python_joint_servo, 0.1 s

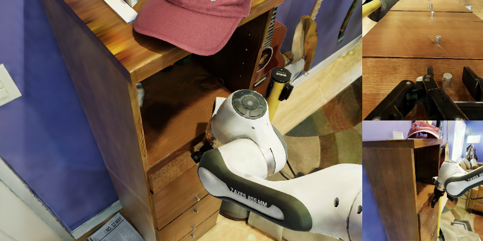R joints 9 -6 -11 -133 2 144 -10, 563 -9 -69, 26 3 -96, -10 99 0, 40. Camera 220 293 764, 48 -30 -83, -53 -85 1
arm.servo_j([0.163, -0.103, -0.191, -2.323, 0.038, 2.510, -0.175])
arm.gripper.move(0.040)

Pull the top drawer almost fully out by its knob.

arm.gripper.move(0.036)
